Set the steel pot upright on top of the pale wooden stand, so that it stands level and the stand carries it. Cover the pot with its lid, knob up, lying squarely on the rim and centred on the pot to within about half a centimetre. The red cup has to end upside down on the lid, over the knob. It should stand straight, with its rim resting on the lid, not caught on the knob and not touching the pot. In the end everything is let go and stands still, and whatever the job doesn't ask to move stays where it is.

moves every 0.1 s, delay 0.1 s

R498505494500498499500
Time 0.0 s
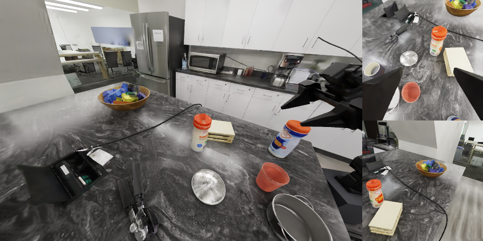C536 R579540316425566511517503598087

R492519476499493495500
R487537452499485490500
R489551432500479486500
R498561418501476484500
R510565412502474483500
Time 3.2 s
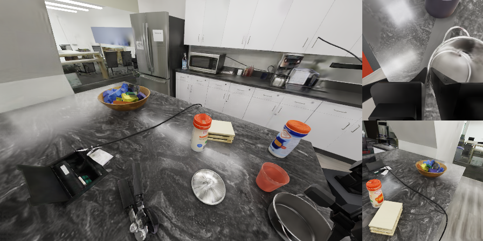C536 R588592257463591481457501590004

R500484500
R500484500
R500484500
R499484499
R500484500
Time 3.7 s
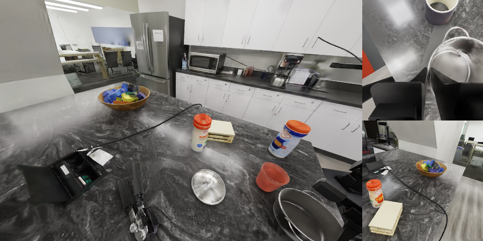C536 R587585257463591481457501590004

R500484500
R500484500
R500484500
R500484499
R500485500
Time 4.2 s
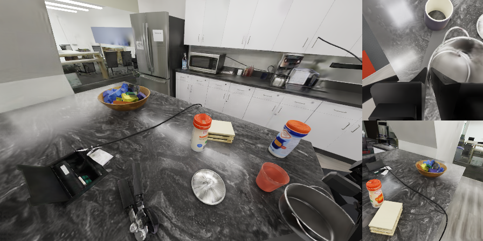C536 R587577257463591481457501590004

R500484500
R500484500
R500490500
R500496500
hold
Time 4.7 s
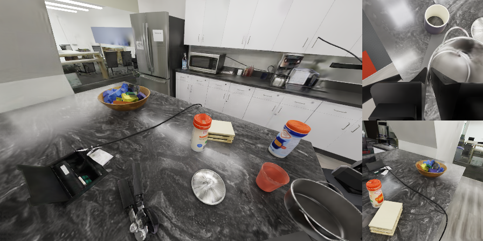C536 R587572257463591481457501590004

hold
R498497505
R495493520500503500497
R492487539500506500497
R492482555500509500497
R495480563500510500497
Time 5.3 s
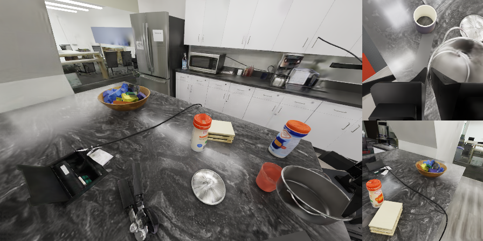C536 R585568271462591484465501594004

R500480564501510499497
R506482558501509499497
R508485545500507500497
R506491527500505500497
R503496510
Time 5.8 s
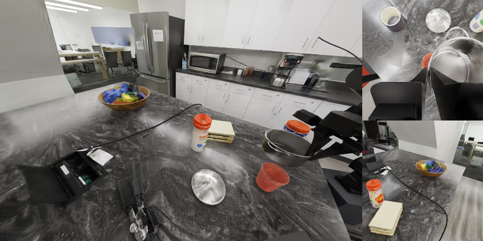C536 R586560296461592490478502598004

R501499502
hold
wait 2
R495499502
R485498511500502501497
R471498523500504501497
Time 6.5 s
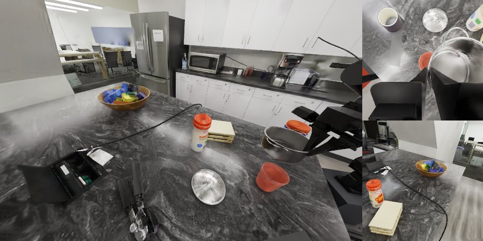C536 R584559298461591491480501598004

R459500536500505500497
R451504548500506500497
R448509560500507501497
R452514569500508501497
R458520574500508501497
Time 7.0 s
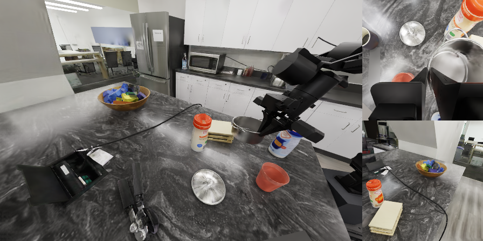C536 R561563324459591495491502600004

R467523572500507501497
R476523565500506501497
R485519552500505501497
R492512532
R497505512
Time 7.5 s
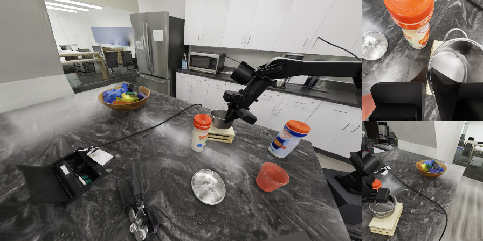C536 R551574353458591499502502600004

hold
hold
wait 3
R500505500
R500510502
R500514502
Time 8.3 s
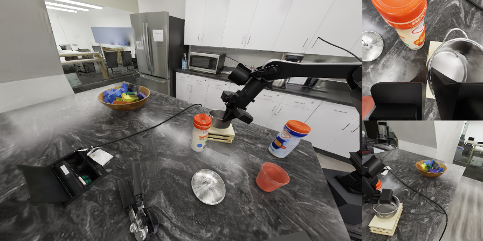C536 R550576353458591498501502600004

R500513502
R500511501
R501509501
R502508501
R501506502
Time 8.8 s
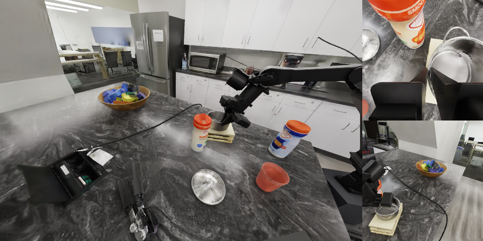C536 R550580353457590499500502600004

R501503501
R501502500
R501502500500500499527
R500502500500500499527
R500502500500500499522
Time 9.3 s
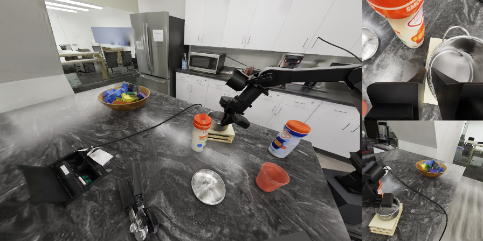C536 R550581354458591498501502600030

hold
hold
hold
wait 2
R501494499500500500520
R501488500500500501520
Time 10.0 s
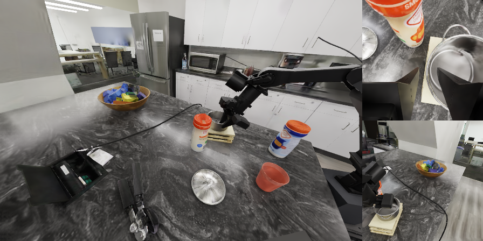C536 R551581354458591499501502600041

R503485499500500501509
R504485498
R507487497
R508488496
R509489496
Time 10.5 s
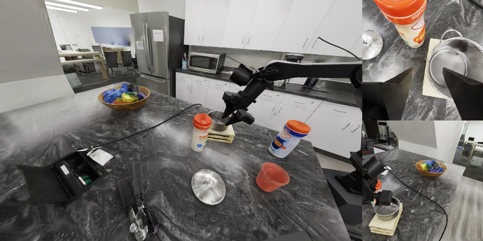C536 R553574353458591499501502600050

R510489495
R510489495
R510489495
R506493497
R502497499
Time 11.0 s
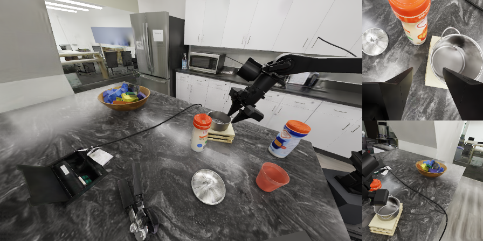C536 R557569351457590499501502600050

hold
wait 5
R495504495
R480513480
R463525457
R452534436500499501500
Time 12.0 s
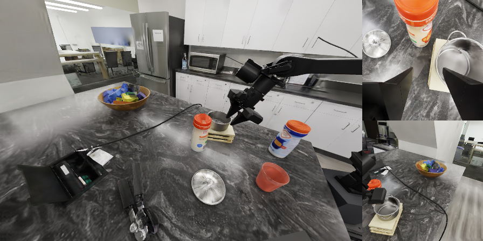C536 R550573343457590499500501600050

R451538420500499503500
R456539412500500504500
R466536414499500504500
R478529428499500503500
R489518454499500502500
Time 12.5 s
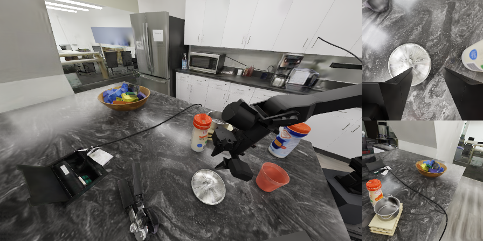C536 R531591302453588498499502600050

R496508481
R500502498
R501501502
hold
hold
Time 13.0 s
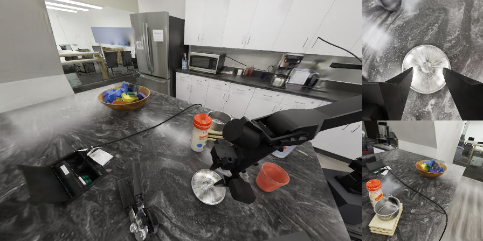C536 R530594298452588498499502600050

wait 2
R498504500500500500493
R496509500500500500493
R494512500
R495512500
R496511500
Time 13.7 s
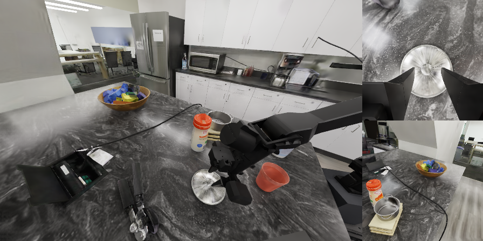C536 R528597298452588498499502600041

R497512500
R498513500
R498512500
R499508500500500500460
R499502500500500500460
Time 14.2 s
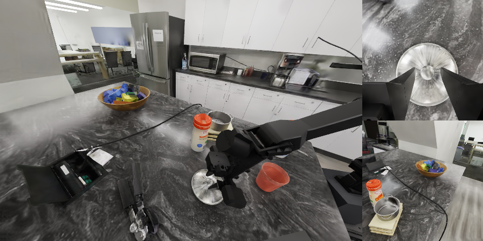C536 R528603298452588498499502600028

R500501500500500500473
R500500500500500500483
R501500500500500500483
R500500500500500500483
R501496500
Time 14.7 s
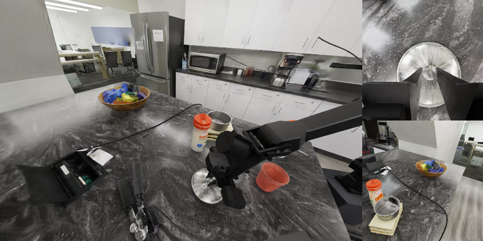C536 R528603298452588498499502600019

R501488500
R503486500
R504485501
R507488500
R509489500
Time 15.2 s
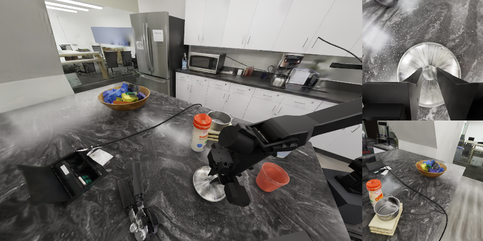C536 R529597298452588498499502600019

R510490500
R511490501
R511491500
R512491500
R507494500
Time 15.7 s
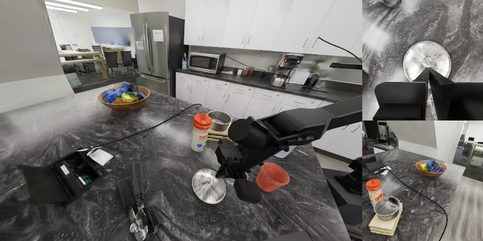C536 R534592298452588498499502600000

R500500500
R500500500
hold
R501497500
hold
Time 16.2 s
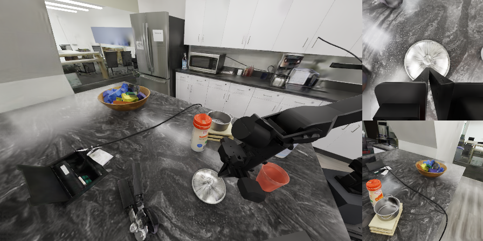C536 R535591298452588498499502600000

hold
R495503500500500500540
R491506501500500500540
R493505500500500500534
R494506500500500501512
R493506500
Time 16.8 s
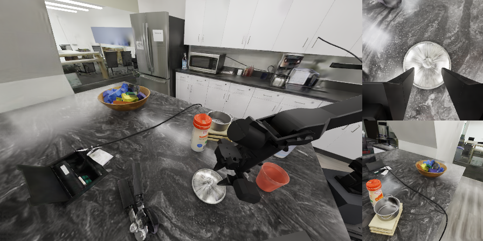C536 R532593298452588498499502600043

R492507501
R494506501
R494506501
R495506500
R496505500
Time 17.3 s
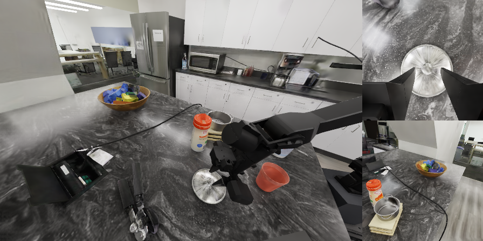C536 R529597298451587498499502600042

R497505501
R498505501
R498505500
R499505500
R499506500
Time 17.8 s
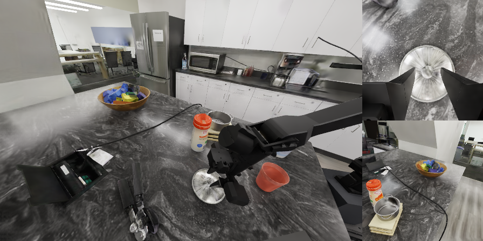C536 R528599298451587498499502600042

R499504500
R499504500
R499504500
R500506500
R500505500
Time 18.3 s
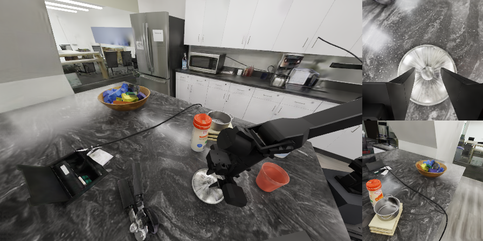C536 R528601298451587498499502600042

R500505500
R500506500
R500505500
R500503500500500500460
R500501500500500500460
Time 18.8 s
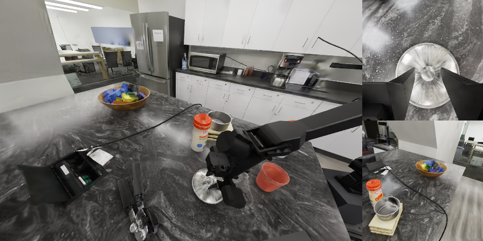C536 R528603298451587498499502600027

R500500500500499500474
R500500500500500499483
R500500501500500500483
R500500500500500500483
hold
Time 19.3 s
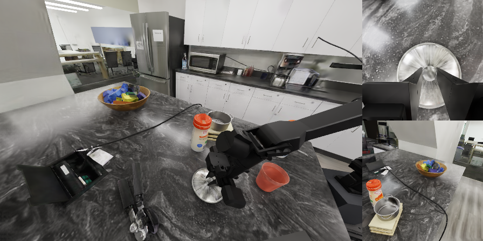C536 R528603298451587498499502600018

hold
hold
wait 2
R501495500
R501489500
R503486500
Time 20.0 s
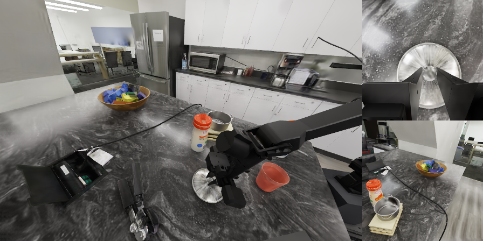C536 R528602298452588498499502600018

R504485500
R507488500
R509488500
R511490500
R511489500
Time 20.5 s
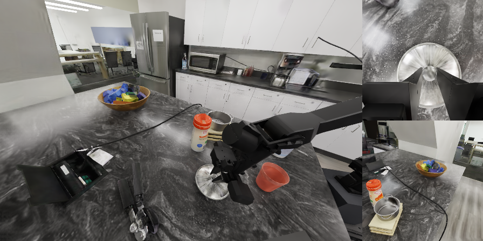C536 R531595298452588498499502600018

R511491500
R510489500
R507494500
R503497500
hold
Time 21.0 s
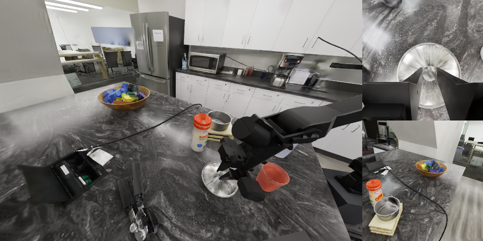C536 R535592298452588498499502600018

hold
hold
R508485522500505500490
R533455568500516500490
R559433600500524500490
R559444582500521500490
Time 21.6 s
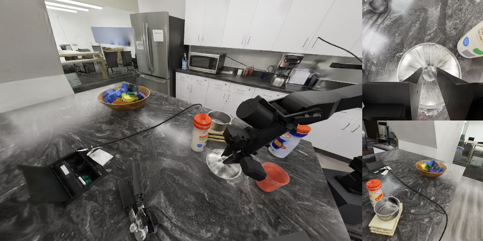C536 R547577321452587507517501598018

R531475535500510500490
R507496504
R500502498
hold
hold
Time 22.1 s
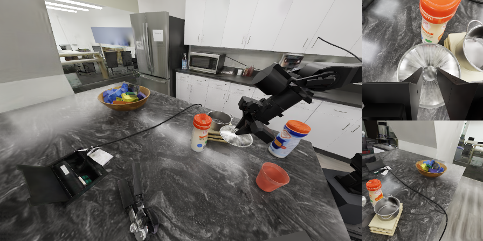C536 R555570330453587512526501597018

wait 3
R499499509500502500490
R497497535500508500490
R496494565500515500490
R501494582500518500490
R507496578500517500490
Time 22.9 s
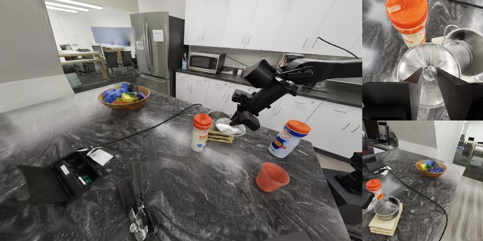C536 R554569351456588519541501591018

R507498554500512500490
R503499524500505500490
R500499504
hold
hold
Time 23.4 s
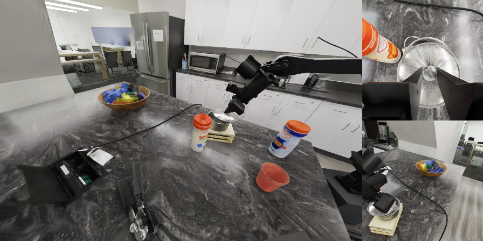C536 R556569365458588523551501586018

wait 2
R495502503
R491504506
R493503505
R493504505
R491506505
R491508506
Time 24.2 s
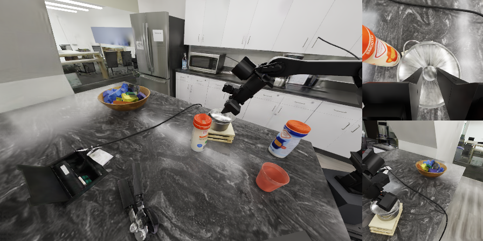C536 R551571367458588523551501586018

R492509505
R496509503
R498508502
R500506501
R500504500
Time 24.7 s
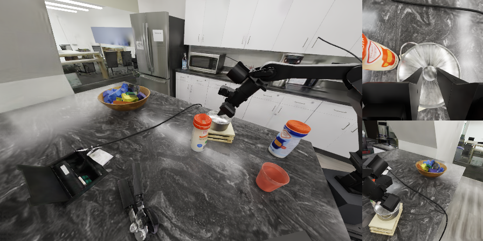C536 R550574369457587524551502586018

R500504500
R500503500
R500503500500500500519
R500503500500500500519
R500503500500500499518
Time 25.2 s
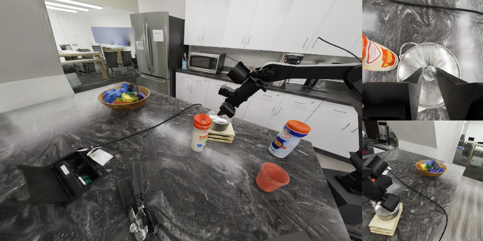C536 R549575369457587524551502586037

hold
hold
hold
hold
hold
R501495500500500500540
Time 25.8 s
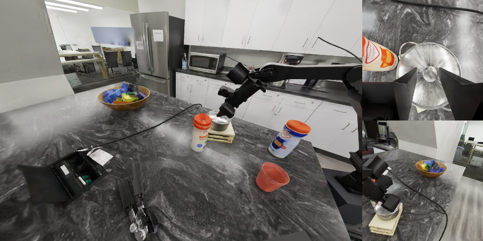C536 R549575369458587524551501586035

R501490499500500500540
R502487499500500500537
R503486498500500501515
R506488497
R507488496
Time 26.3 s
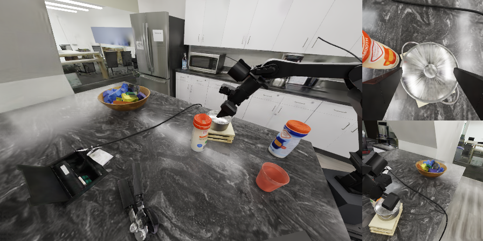C536 R551571368458588523551502586087

R506491497
R503494497
R503495498
R503494498
R503494498
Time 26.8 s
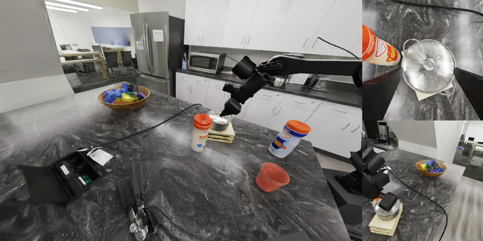C536 R553569366458588523551502586086

R502495499
R502495499
R503495498
R503494498
R503495498
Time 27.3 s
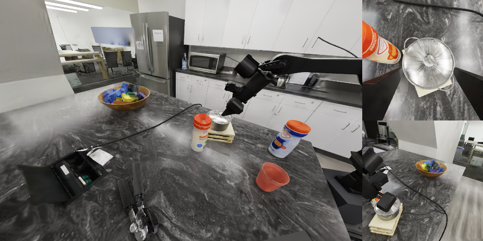C536 R555568366458588523551502586086

R503495498
R503495499
R501495499
R500496500
R500496501
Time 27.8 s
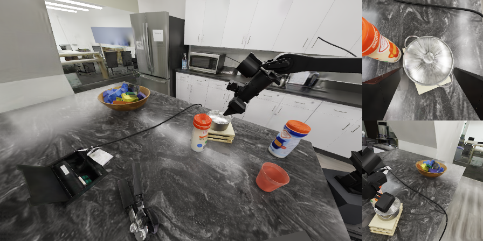C536 R556567365458588523551502586086

R499496500
R499497500
R500498500
hold
hold
hold
